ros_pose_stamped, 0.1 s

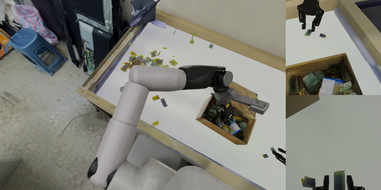R 410 -454 31, 36 44 -82, 77 -64 -1, 29. L 419 -167 86, -23 -68 -69, -95 32 1, 27. Camera 108 162 747, 31 17 -94, 49 -87 1
right_pose: {position: {x: 0.4105, y: -0.4536, z: 0.0310}, orientation: {x: -0.865, y: -0.403, z: -0.269, w: 0.131}}
right_gripper: {position: 0.0290}
left_pose: {position: {x: 0.4188, y: -0.1671, z: 0.0864}, orientation: {x: 0.539, y: -0.746, z: 0.225, w: 0.320}}
left_gripper: {position: 0.0269}

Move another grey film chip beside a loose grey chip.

right_pose: {position: {x: 0.4084, y: -0.4144, z: 0.0669}, orientation: {x: -0.859, y: -0.416, z: -0.270, w: 0.129}}
right_gripper: {position: 0.0647}
left_pose: {position: {x: 0.4117, y: -0.1291, z: 0.1224}, orientation: {x: 0.579, y: -0.721, z: 0.239, w: 0.296}}
left_gripper: {position: 0.0503}
